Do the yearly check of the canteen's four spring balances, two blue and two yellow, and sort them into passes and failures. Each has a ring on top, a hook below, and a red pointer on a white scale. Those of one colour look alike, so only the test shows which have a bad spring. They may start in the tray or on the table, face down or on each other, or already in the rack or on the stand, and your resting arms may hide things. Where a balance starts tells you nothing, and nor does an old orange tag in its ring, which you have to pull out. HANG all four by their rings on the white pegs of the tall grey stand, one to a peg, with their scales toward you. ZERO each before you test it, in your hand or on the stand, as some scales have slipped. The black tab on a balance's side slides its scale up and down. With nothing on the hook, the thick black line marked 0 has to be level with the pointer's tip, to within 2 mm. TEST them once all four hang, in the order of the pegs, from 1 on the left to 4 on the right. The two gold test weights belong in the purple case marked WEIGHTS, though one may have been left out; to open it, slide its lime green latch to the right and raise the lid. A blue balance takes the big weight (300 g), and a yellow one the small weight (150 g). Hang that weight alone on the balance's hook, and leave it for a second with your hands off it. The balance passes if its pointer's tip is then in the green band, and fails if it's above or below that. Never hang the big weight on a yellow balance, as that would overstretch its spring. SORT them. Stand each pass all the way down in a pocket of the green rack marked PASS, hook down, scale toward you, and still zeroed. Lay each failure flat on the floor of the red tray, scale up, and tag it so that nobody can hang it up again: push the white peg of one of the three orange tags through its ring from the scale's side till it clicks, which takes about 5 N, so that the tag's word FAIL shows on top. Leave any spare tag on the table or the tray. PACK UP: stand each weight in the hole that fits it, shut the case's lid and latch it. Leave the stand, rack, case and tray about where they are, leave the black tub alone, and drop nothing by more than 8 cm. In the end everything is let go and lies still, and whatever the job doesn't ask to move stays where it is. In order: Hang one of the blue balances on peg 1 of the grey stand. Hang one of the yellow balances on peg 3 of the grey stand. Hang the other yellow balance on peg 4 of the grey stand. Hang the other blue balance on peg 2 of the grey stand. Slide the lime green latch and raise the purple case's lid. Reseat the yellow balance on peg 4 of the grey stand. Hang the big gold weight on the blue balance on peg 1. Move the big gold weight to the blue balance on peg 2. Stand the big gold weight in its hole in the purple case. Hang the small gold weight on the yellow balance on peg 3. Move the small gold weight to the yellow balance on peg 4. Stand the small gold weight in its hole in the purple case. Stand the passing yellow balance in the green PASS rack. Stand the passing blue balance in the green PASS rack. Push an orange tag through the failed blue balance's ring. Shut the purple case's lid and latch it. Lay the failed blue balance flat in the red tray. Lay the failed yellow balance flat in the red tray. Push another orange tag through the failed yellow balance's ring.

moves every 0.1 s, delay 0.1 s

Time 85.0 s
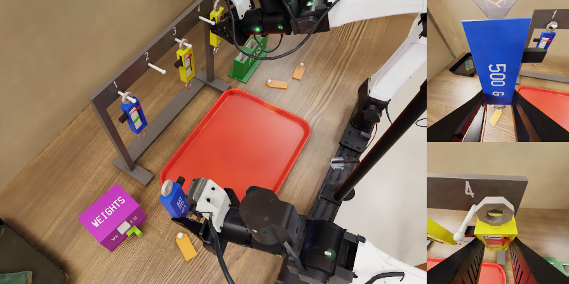C560 R502636418422542545550500587036 L484639295413534535537501593036

R505520497499499497490
R506521496499499496490
R506521495499499496490
R506521496499499496490
R506521496499499496490
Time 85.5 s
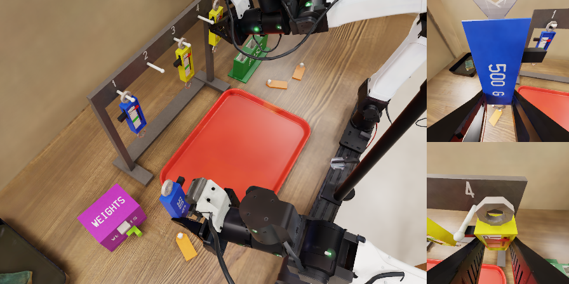C560 R502635418421541546550500586036 L484639295413534535537501593036

R506520496498499496490
R506520496498499495490
R507520497498500495490
R507518497498500495490
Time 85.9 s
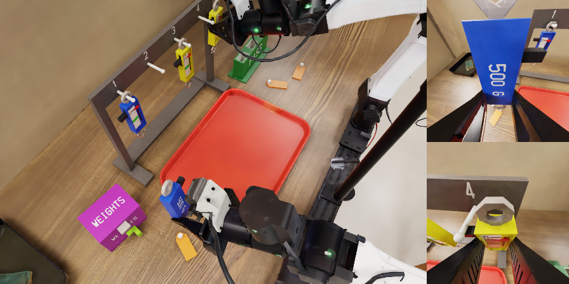C560 R501636417420540545549501587036 L484639295413534535537501593036

R506517500499501495490
R504515501499502495490
R504515501499502496490
R503514501499501496490
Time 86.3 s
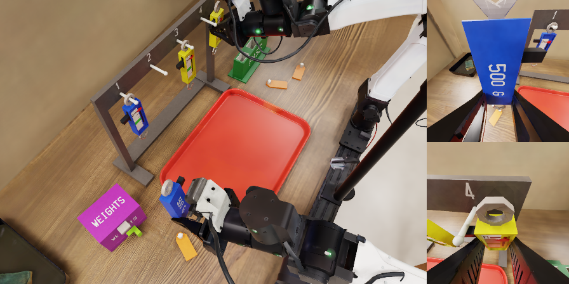C560 R502636417420540544549502587036 L484639295413534535537501593036

R503514501500501496490
R503513501500501496490
R503513501500500496490
R503513501500500496490
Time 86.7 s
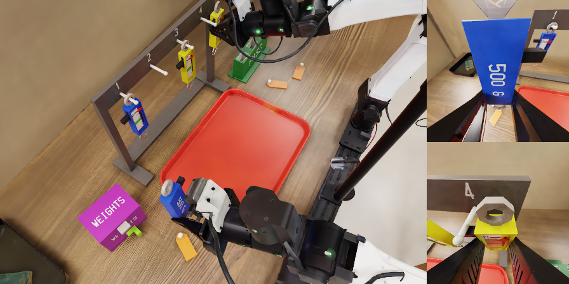C560 R502636417420540544549503587036 L484639295413534535537501593036

R502512501500500496490
R501512500500500496490
R501511500500500496490
R501510501500500496490
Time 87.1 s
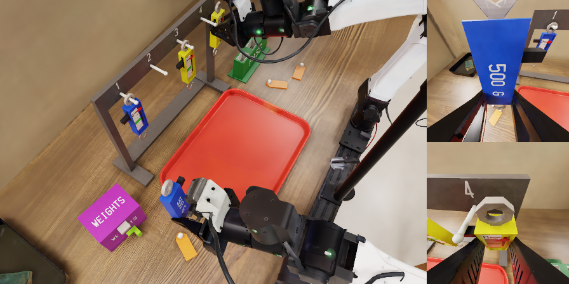C560 R502637417420540544549503587036 L484639295413534535537501593036

R501509501500500497490
R500508500500500497490
R500507500
R499505500
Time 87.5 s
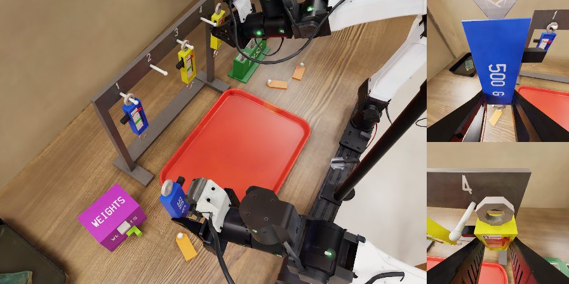C560 R503638417421542544550502587036 L484639295413534535537501593036

R499504501
R499504500
hold
hold
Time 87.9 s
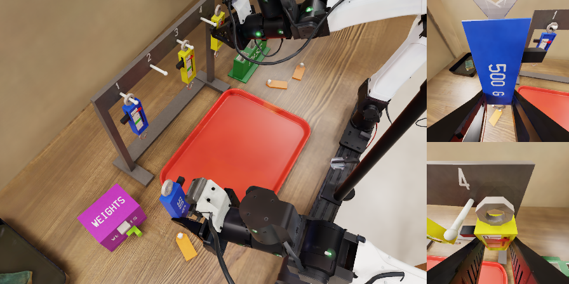C560 R503639417421543544550502587036 L484639295413534535537501593036

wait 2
R508495489501499501490
R517489479501498502490
R523490473500500502490
R524486475500503504490
